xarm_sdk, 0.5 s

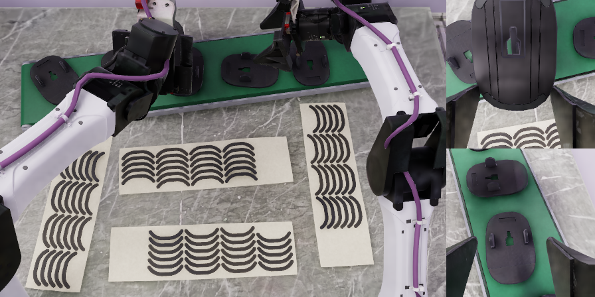R 548 -84 138, 16 91 -37, 99 -16 4, 80. L 458 109 159, 79 -3 -61, -5 -100 -1, 80. Camera 2 -5 863, 39 -1 -92, 3 -100 2
right.set_servo_cartesian([547.5, -84.1, 137.6, 174.3, -68.0, 86.3])
right.set_gripper_position(787)
left.set_servo_cartesian([457.9, 108.7, 159.2, -179.2, -52.2, -3.4])
left.set_gripper_position(786)

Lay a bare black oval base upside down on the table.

right.set_servo_cartesian([539.9, -79.2, 107.5, 183.3, -66.0, 79.3])
right.set_gripper_position(777)
left.set_servo_cartesian([457.3, 108.1, 154.9, -179.0, -51.7, -3.7])
left.set_gripper_position(645)
